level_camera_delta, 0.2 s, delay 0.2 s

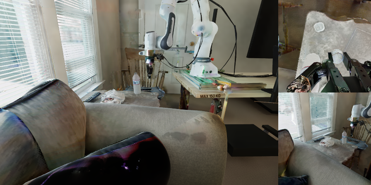R 83 295 1185, 0 100 1, 14 1 -99, 28. Camera 469, 0 34 94, 100 0 0

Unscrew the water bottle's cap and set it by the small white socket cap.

R513623493499504500472
